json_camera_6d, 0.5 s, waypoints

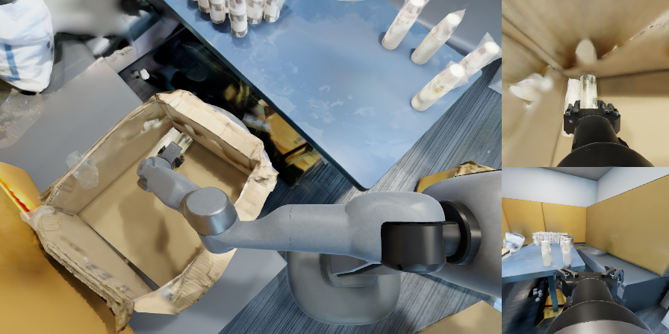R 908 -139 716, -40 -78 49, 91 -41 10, 103. L -308 -61 1116, -6 -26 96, 79 58 20, 51. Camera 1091, 0 -28 -96
{"right": {"position": [0.908, -0.139, 0.716], "rotation": [-0.124, -0.483, -0.867, 0.909, -0.407, 0.096], "gripper": 0.103}, "left": {"position": [-0.308, -0.061, 1.116], "rotation": [0.615, -0.770, -0.170, 0.787, 0.583, 0.204], "gripper": 0.051}}

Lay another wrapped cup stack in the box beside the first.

{"right": {"position": [0.908, -0.139, 0.716], "rotation": [-0.124, -0.483, -0.867, 0.909, -0.407, 0.096], "gripper": 0.103}, "left": {"position": [-0.306, -0.060, 1.117], "rotation": [0.617, -0.768, -0.173, 0.785, 0.586, 0.199], "gripper": 0.063}}
